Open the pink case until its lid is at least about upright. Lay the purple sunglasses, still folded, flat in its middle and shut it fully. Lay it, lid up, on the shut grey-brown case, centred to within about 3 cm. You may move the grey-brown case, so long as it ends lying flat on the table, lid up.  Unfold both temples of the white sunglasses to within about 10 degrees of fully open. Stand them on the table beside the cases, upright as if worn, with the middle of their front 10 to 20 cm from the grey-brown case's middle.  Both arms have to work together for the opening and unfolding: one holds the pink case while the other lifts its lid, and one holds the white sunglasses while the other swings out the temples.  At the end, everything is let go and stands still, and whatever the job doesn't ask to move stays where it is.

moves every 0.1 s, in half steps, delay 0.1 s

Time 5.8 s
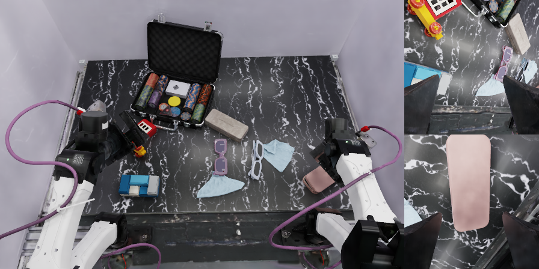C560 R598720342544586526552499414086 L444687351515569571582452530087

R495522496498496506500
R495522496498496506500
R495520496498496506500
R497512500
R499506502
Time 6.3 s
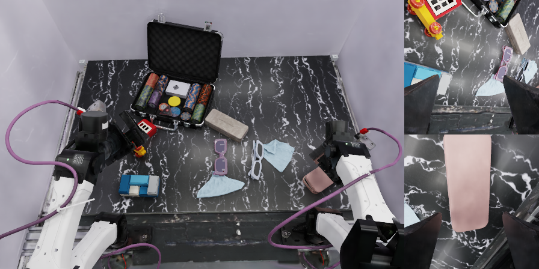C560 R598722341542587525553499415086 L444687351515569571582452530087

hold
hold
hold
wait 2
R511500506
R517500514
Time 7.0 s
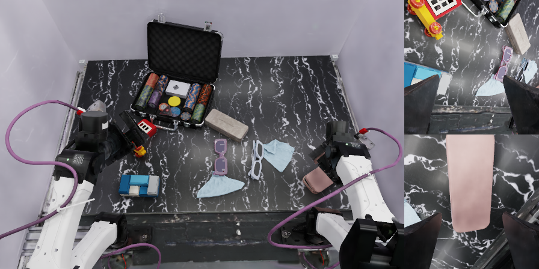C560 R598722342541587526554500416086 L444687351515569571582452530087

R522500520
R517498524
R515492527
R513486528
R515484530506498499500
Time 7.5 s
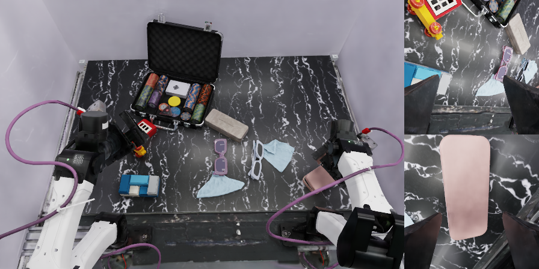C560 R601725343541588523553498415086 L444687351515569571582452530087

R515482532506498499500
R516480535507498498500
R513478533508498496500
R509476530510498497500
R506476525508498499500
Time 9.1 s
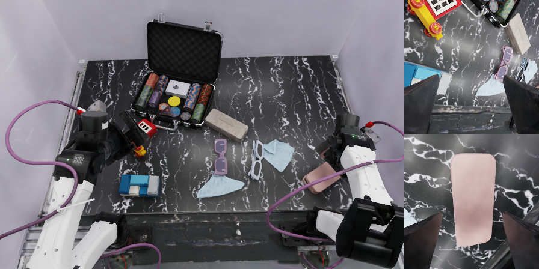C560 R604723348542587527554500416086 L444687351515569571582452530087

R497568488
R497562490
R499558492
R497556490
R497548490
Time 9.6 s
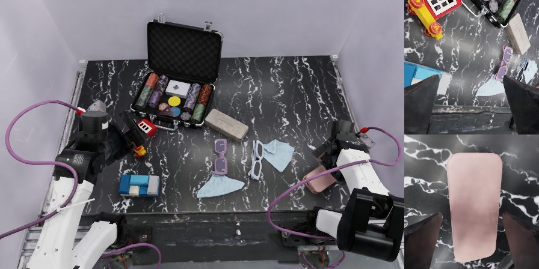C560 R604732348541587526554500416086 L444687351515569571582452530087

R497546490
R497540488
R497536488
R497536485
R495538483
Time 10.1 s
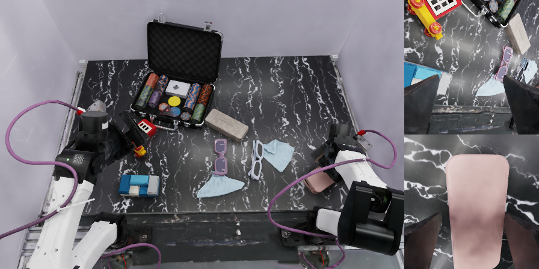C560 R604736349542587527554501416086 L444687351515569571582452530087

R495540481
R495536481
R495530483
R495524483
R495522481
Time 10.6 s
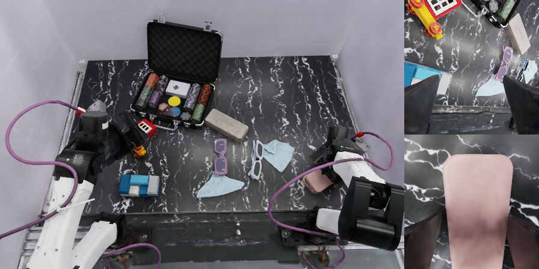C560 R604739349542587528554501416086 L444687351515569571582452530087

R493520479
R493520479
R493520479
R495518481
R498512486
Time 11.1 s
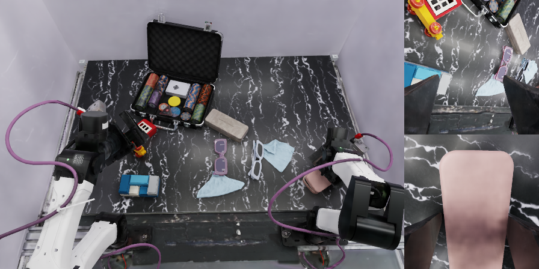C560 R604740348542587527554500416086 L444687351515569571582452530087

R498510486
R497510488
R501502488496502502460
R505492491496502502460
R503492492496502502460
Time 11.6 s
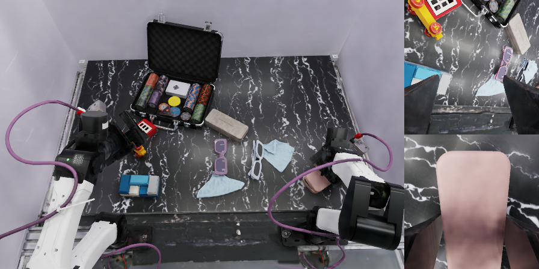C560 R604740348542586527554500416070 L444687351515569571582452530087

R502494491496500502460
R502494491496500502460
R502494491496500502460
R502468491
R502442491
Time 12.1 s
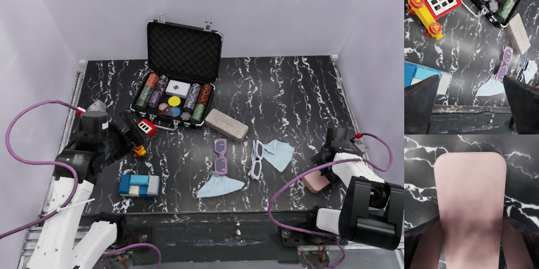C560 R604740348542587527554500416070 L444687351515569571582452530087

R501418508
R500402533
R497418559502498501490
R491440569496496502490
R487462579493496502490
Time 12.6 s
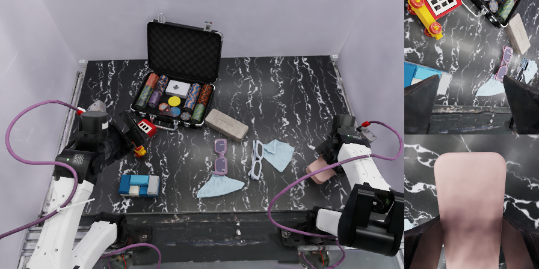C560 R604726354542587527555500416070 L444687351515569571582452530087

R488474557
R489472563
R489468570503500500490
R485466590
R490472574
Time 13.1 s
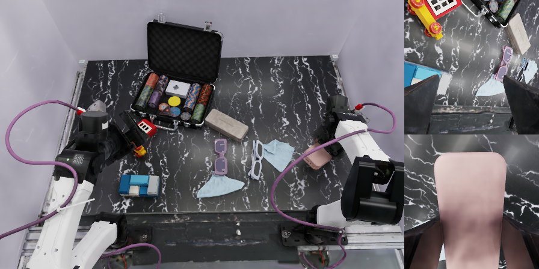C560 R601724365539589525557498418070 L444687351515569571582452530087

R487476571
R485480572504502498490
R480478591
R483482573505500497490
R481486569 L518506509504506501500
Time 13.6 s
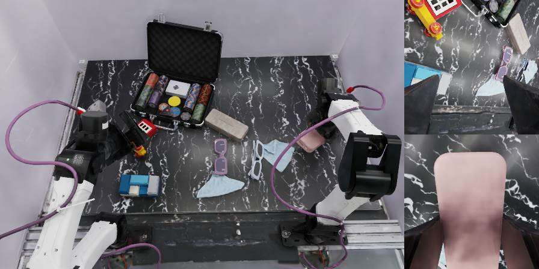C560 R598723380538589526559499419070 L444687351515569571582452530087

R477490568502500497490 L538512517506512502500
R472490587 L553518526510518503500
R477492571 L542506528513512500500
R475496564502502497490 L546504539518512499500
R472498562504502495490 L558500546523516500500
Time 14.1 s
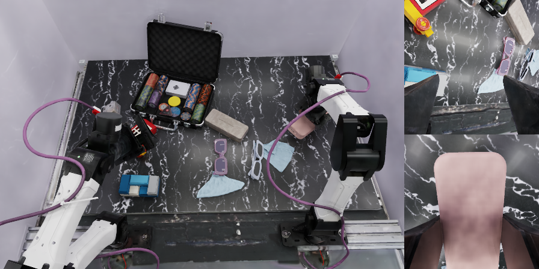C560 R593724393537589527561499421070 L451692351520569569586454521087

R464500578504500495490 L575508554526522500500
R471502563 L564502545521518499500
R470508558 L560498550524516498500
R470510555502502497490 L565492553530518498500
R463512570505502497490 L580500557531524499500
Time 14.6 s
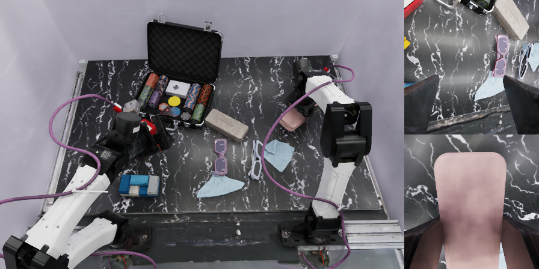C560 R586728405537589527562498422070 L463697358529564571589454505087

R467508555 L564500545526520500500
R480514535 L564494548526520500500
R492518519 L569490551530522498500
R497522523505504497490 L584496555531526499500
R497518523505502497490 L569498541526522500500
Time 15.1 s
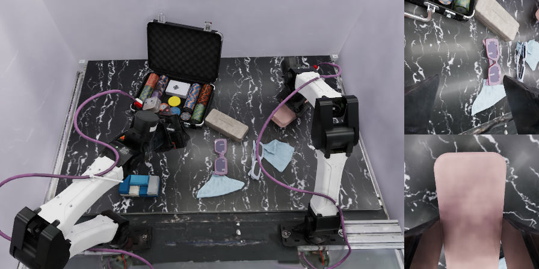C560 R581734411537589527563498422070 L475702363537560571589456490087

R497520523505502497490 L571494543527524498500
R497518520508502496490 L574488545530526498500
R498520519508502496490 L587494551530530498500
R499516514508502496490 L573492540525526497500
R501514508505502497490 L578484540528528494500
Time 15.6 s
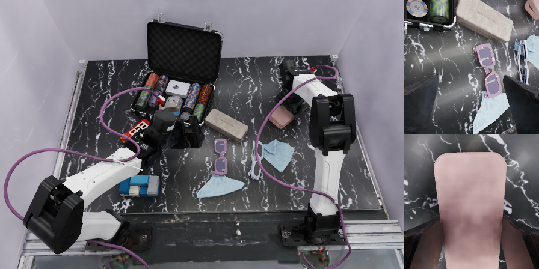C560 R581738413537589528563498422070 L486709369545557569588461475087

R502510504 L585472547532530492500
R501506506 L602476552533534493500
R502504504 L586470542529528492500
R500504503 L588460546531530489500
R502504501 L593452550533530487500
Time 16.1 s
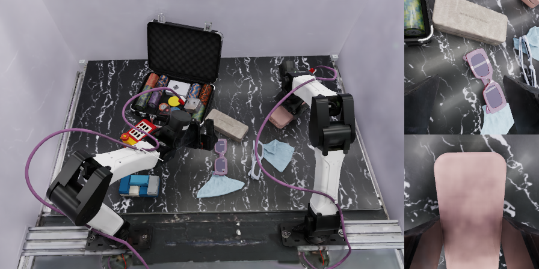C560 R581739414538588529563499422070 L498717374554554565584466458087

R500504500 L607458558534536489500
L590464545529530489500
L589466539529532492500
L592466541530532491500
L609466549533536490500
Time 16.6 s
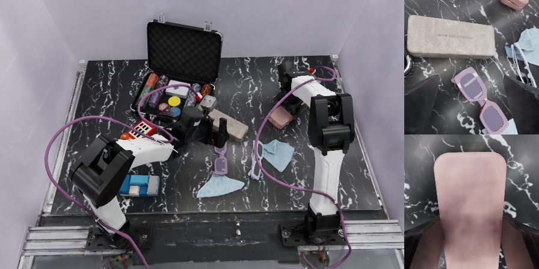C560 R581740414539587529562499422070 L510720380563549561577470444087

L589466539527530491500
L587472535526530493500
L590468537529532492500
L605470547532536492500
L587474535526532493500
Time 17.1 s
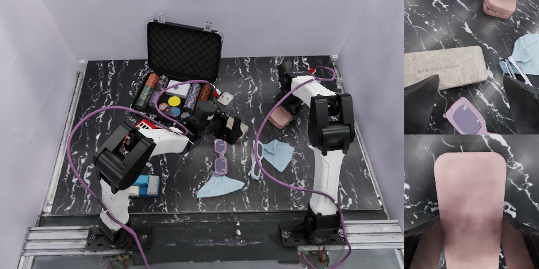C560 R581740414539587529562499422070 L525723388572543554566477429087

R501500498500500500518 L583478530525532494500
R501500498500500500518 L588478531526534493500
R500500500500500500518 L603478540529536492500
L585480528523532493500
R503494502498500503500 L581486523522532494500
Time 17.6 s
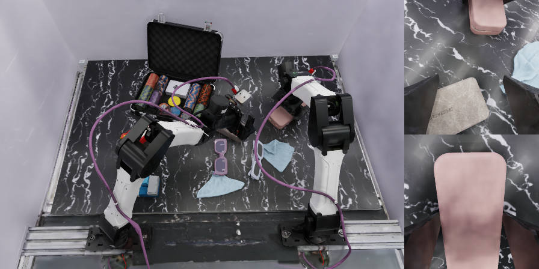C560 R581740414539587529562499422086 L537727394579540546555484418087

R506490505496500505500 L577482522521532496500
R509486507495500506500 L580480527521530496500
R505482509494500508500 L572488518517528498500
R505482509494498508500 L555494505513524500500
R509482507493498509500 L547492501511522499500
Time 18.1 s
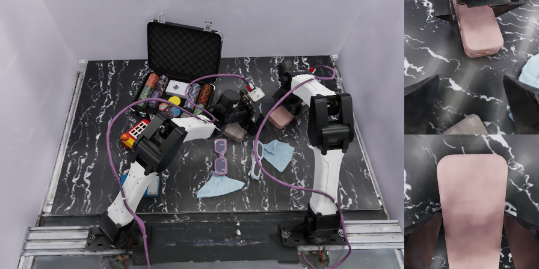C560 R581739415538588529562498422086 L549729400585536538543493410087

R509484505493498509500 L543488503510520497500
R509484505493498509500 L541484506510518497500
R508486503493498509500 L538484504510516497500
R506486502494496508500 L534484502508516496500
R506486502494496508500 L534484502508516496500
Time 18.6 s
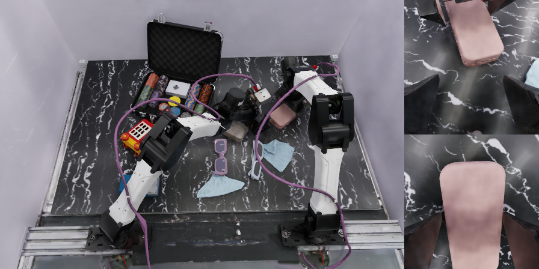C560 R582737416537589527561498421086 L553731401587536534537496407087

R506486502494496508500 L534484502508516496500
R506484505495496509500 L530484501507514498500
R505486504497496508500 L525482497505512497500
R504490501495496506500 L522480494505510497500
R502490501495496506500 L519478495504508495500
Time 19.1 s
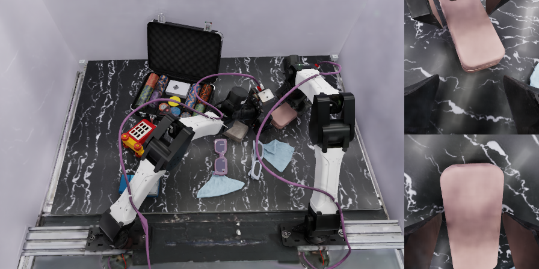C560 R583737416535590525561498421086 L556732402588536531534498406087

R503490502496496505500 L519476495504508495500
R503490502498496506500 L518476496505508494500
R503492502499496504500 L518476496505508494500
R503494500 L517478498505506494500
R499494502 L512484497502506497500
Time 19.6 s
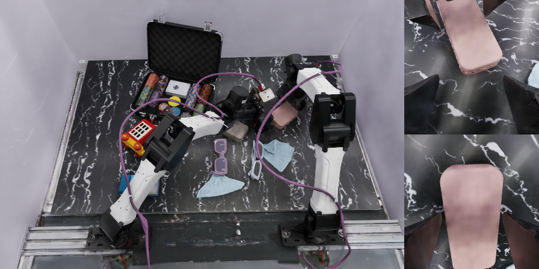C560 R583736416533591525562498422086 L557731402589535529532498405087

R498496503 L507492498
R498496503
L497504500
L496506502
L496506502
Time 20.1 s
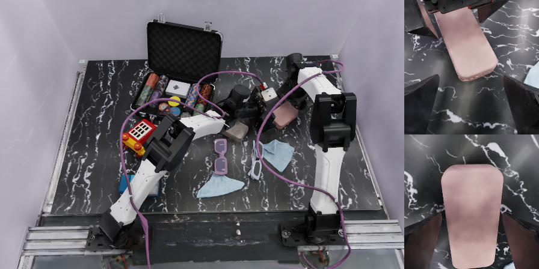C560 R583736416532591525563499422086 L559728401590533527529499404087

L496506502
L498502503
hold
hold
hold
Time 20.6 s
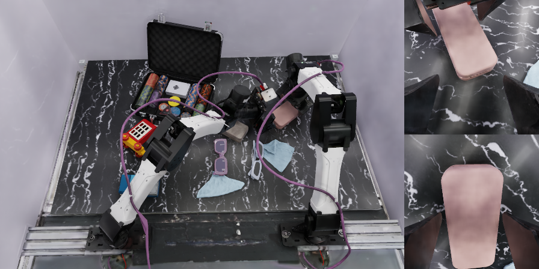C560 R583736416532591525563499422086 L559729401590534527529498404087

hold
R500498500 L512510501501498498500
R503496500 L523522500
R503496500 L524526501
R503496500 L526528503
R503496500 L523518503
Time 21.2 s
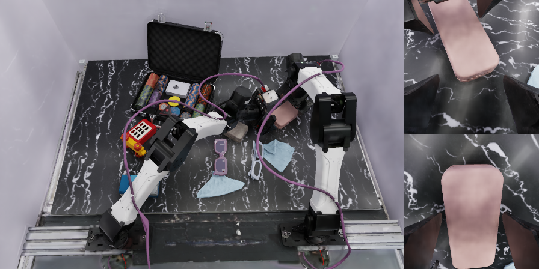C560 R583736416532591525563499422086 L561733401590535526529498404087

R503494500 L521508509504494495500
R503496500 L515502510504494495500
R503496500 L514502511504494495500
R503496500 L516500512504494495500
R503496500 L516500512504494495500
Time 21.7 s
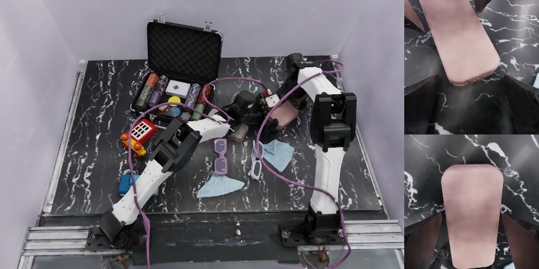C560 R583736416532591525563499422086 L564738401590535526529498404087

R503496500 L517500511504494495500
R503496500 L512498507502494497500
R503496500 L508498506
R503496500 L505498504
R501496498 L503498505
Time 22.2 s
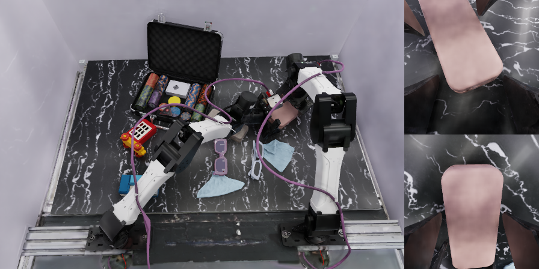C560 R583736416532591525563499422086 L565739402590534527529499404087

R501496498 L503496505
R501496498 L502498504
L503498502
R501496498
hold
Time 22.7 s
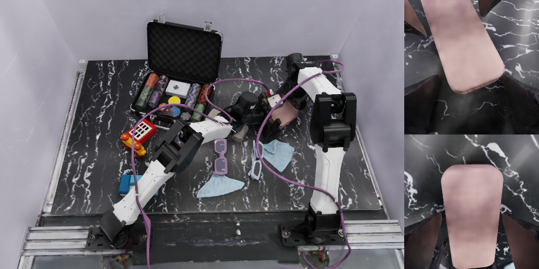C560 R583736416532591525563499422086 L566738403589534529531500405087

hold
hold
L500498500500502500494
L498498499500502500494
R501504498 L500498500500502500489
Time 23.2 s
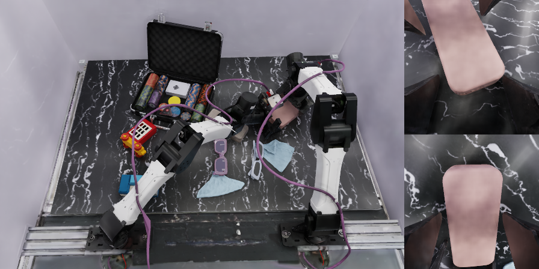C560 R583735416532591525563499422086 L566738403589533530532499405082

L500498500500502500489
L500498500500502500489
L500498500500502500489
L500498500500502500489
L500498500500502500489
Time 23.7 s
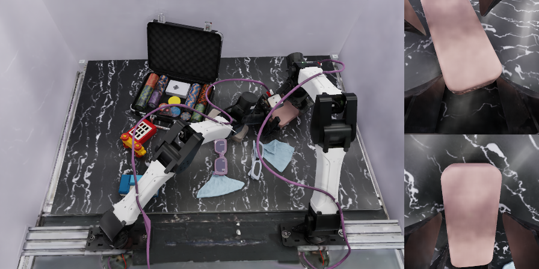C560 R583735416532591525563499422086 L566738403590533529531499405070

L500498497500502500494
L500498497500502500494
L500498497500502500494
L500500497500502500504
hold
hold
L501500496
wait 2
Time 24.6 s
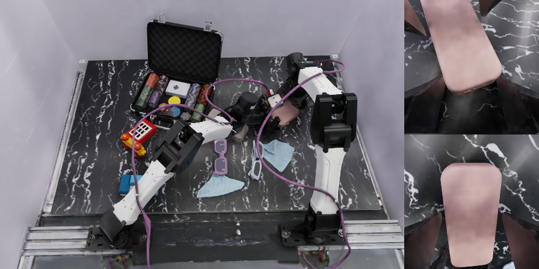C560 R583735416532591525563499422086 L566738402590533529531499405069

hold
hold
R500502500497500500475
R500502500497500500475
R500502500497500500481
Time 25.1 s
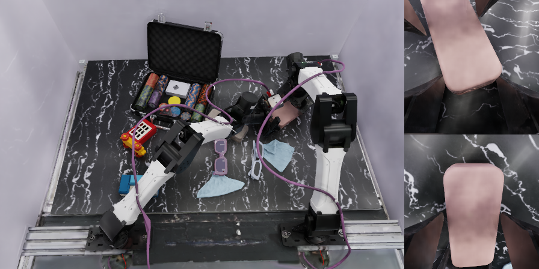C560 R584735416533591525563499422075 L566738402590533528530499405069

R498502503500498500492
R498502503500498500492
R498502503500498500492
R499500502506502505490
R498500499511504509490
R500496497520504516490
R500494497529504525490
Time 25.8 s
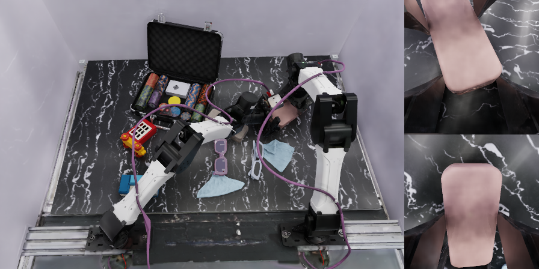C560 R584735416532591526562500422070 L566738402590533528530499405069

R500490497537504531490
R500490497540502534490
R500488497543502536490
R500488497544502537490
R500488497544502537490
